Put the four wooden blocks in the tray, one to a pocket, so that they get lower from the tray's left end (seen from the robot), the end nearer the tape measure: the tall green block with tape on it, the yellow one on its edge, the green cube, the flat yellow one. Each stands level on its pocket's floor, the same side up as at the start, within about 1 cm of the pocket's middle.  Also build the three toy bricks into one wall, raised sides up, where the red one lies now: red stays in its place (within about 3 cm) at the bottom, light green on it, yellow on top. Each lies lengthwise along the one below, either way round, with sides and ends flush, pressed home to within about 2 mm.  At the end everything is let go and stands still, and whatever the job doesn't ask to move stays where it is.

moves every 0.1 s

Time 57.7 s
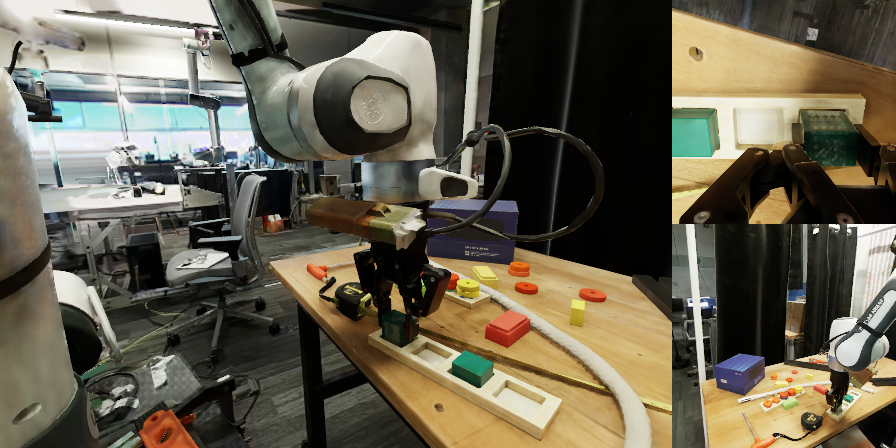C513 R524563349500600500434500575037e455417301

R499499499500501500520
R499499499500501500520
R499499499500501500512
hold
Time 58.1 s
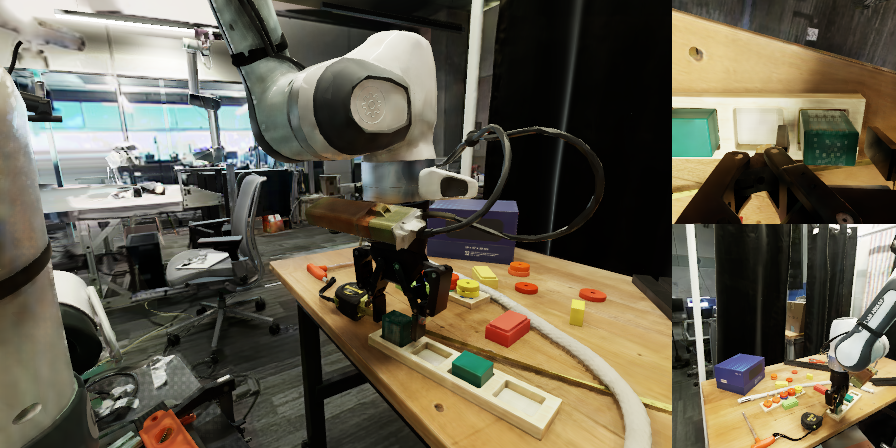C513 R524563349500600500434500575057e455417301

hold
hold
hold
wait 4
R500485502
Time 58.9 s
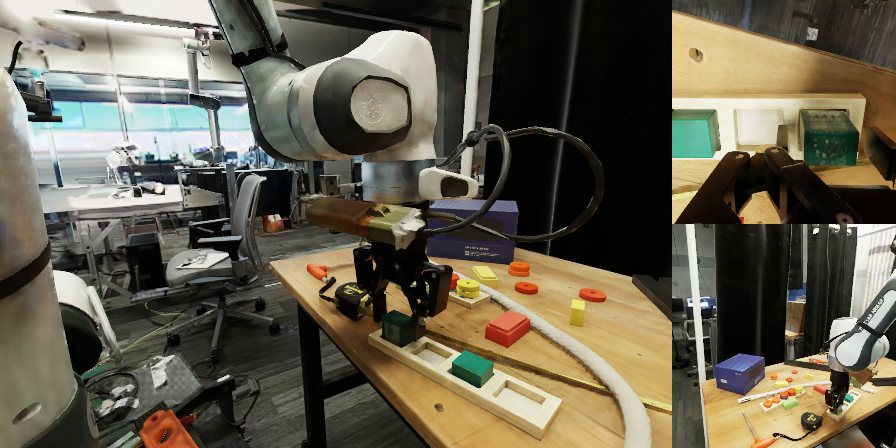C513 R524563349500600500435500576057e455417300

R501471505
R507458521500503500514
R513450536500506499514
R516461546500507499522
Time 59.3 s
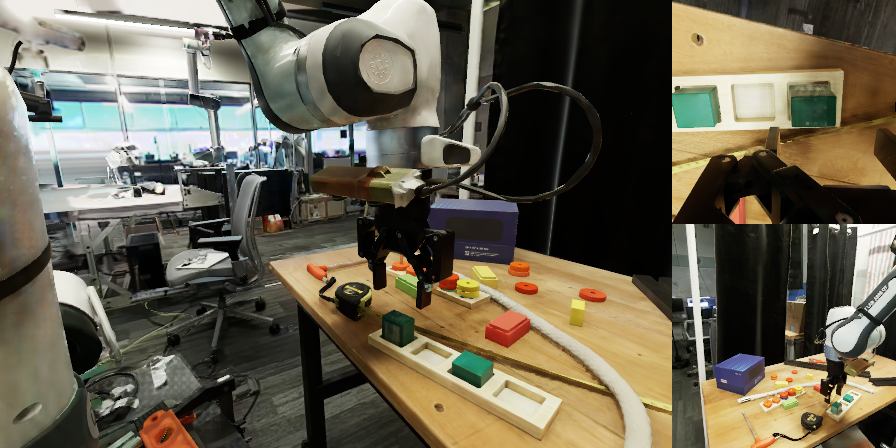C513 R526553354500600500438500579070e451417297

R517476550499507500512
R517491550499507501511
R513502537498505501500
R515508538498505501500
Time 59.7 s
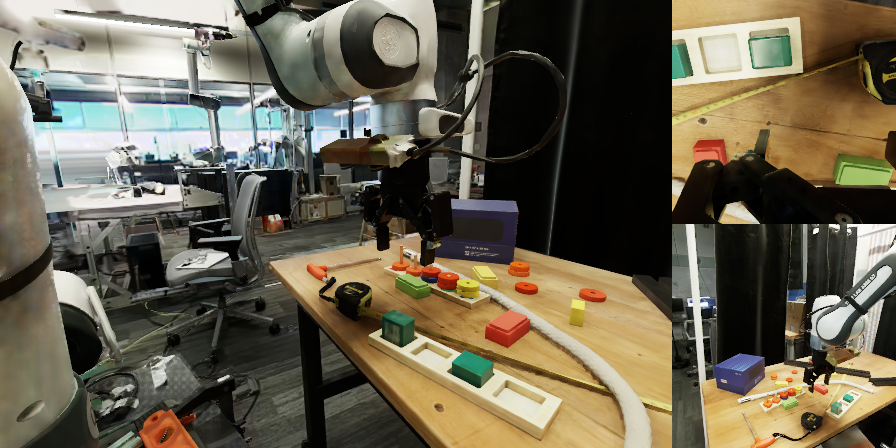C513 R530546367501600501444500583082e452417300

R517511541498506502500
R519510547498506502500
R516510539498505502500
R516514541498505502500
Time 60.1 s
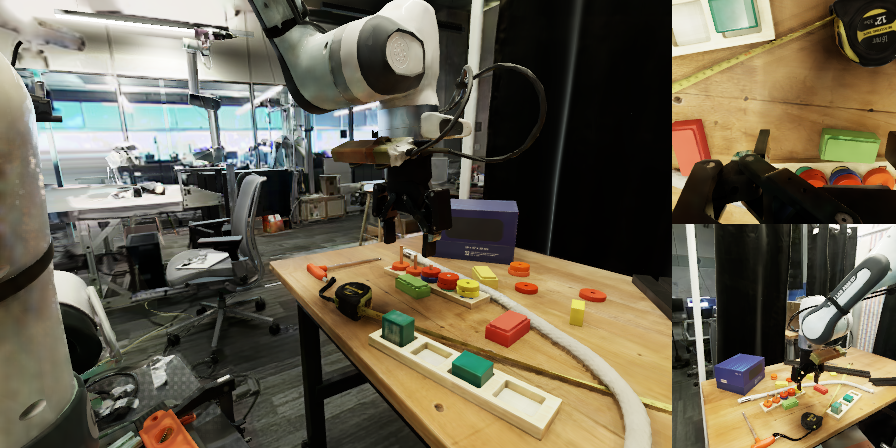C513 R533546377501600501449500586082e458419308

R516518541498505501500
R516519542498505501500
R514524537498505501500
R511528531499505502500
